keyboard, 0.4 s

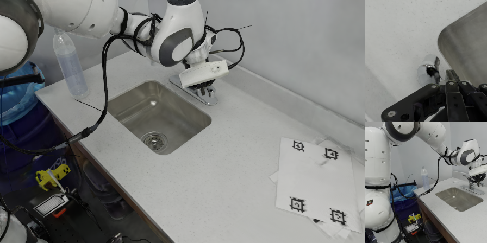R 68 563 724, 20 96 19, -96 23 -16, 0. Camera 690, 0 70 72, 100 0 0

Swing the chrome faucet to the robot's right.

> d12 w2 i1 q2 l1
